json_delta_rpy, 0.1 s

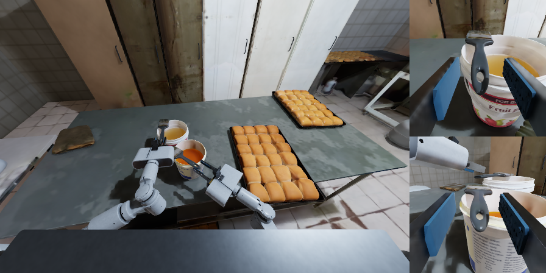R 414 22 193, 59 81 3, 81 -59 1, 43. L 557 229 217, 97 11 -23, 11 -99 1, 43. Base. Camera 60 0 743, 71 0 -71, 0 -100 0

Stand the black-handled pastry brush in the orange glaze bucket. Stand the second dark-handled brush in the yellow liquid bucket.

{"right": {"position": {"x": 0.3, "y": 1.0, "z": -2.2}, "grip": 0.45}, "left": {"position": {"x": 1.0, "y": 0.8, "z": -1.7}, "rotation": {"roll": 0.2, "pitch": 0.0, "yaw": 0.0}, "grip": 0.45}}
